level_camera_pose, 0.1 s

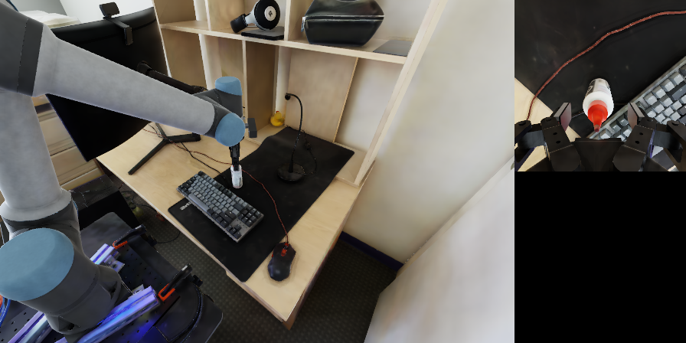R -83 499 625, 1 100 0, 10 0 -100, 66. Camera 630, 0 66 75, 100 0 0
R479625406501600500510500400066

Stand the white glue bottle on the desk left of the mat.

R479630407500600500511500401066
